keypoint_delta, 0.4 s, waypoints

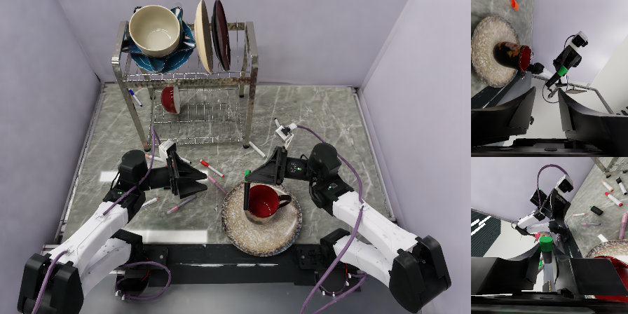R 52 683 348, -99 0 17, 8 89 46, 25. L -82 729 353, 95 14 28, 9 -98 18, 51. Camera 956, 2 86 51, 100 -2 0

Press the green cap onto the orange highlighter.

R514501461517580563527516553 L474513514441631572423597492
